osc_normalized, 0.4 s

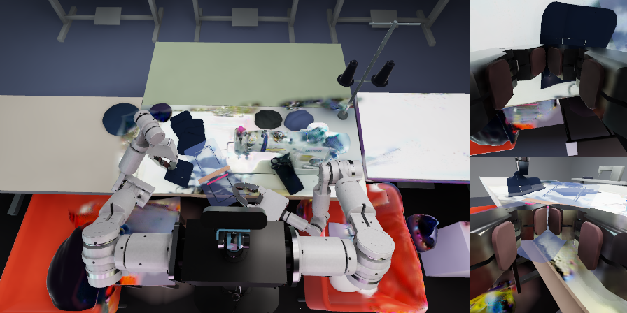R 397 17 20, 52 84 -13, 85 -53 0, 17. L 486 358 67, 0 0 -100, -19 -98 0, 16. Camera -129 -10 1393, 46 2 -89, 2 -100 -1

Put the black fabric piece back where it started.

[0.000, 0.000, 0.000, 0.000, 0.000, 0.000, 0.66, 0.006, 0.135, -0.016, 0.013, 0.000, 0.061, 0.68]
